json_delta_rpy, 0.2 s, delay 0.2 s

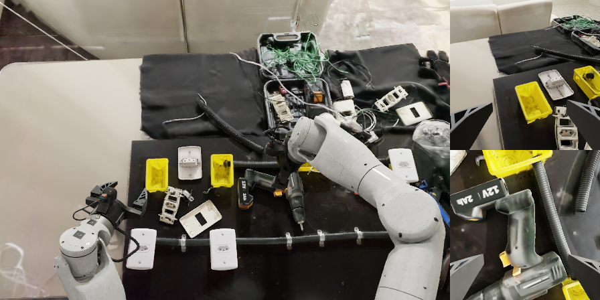R 537 -141 120, 7 23 -97, 94 -34 -1, 89. L 470 291 198, 79 -27 -55, -31 -95 1, 90. Camera 67 57 1244, 44 -3 -90, -5 -100 1

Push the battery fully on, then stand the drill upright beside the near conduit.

{"right": {"position": {"x": 1.5, "y": 2.6, "z": -2.0}, "rotation": {"roll": -0.7, "pitch": 0.3, "yaw": 0.8}, "grip": 0.99}}
